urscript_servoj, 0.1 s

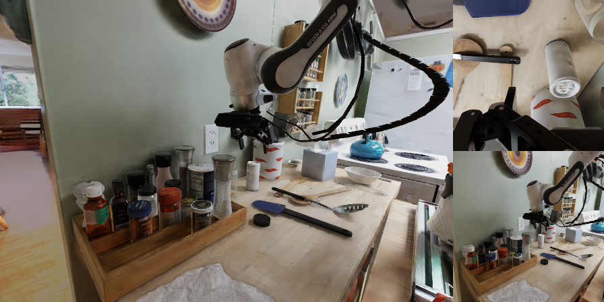R joints -4 15 25 -123 -39 125 126, 532 104 177, 6 -41 -91, 99 17 -1, 88. Camera 126 686 331, 66 -72 -22, -73 -68 4
servoj([-0.0702, 0.2586, 0.4318, -2.1454, -0.6762, 2.1864, 2.1937])
rq_move(1)

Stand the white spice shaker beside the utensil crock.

halt
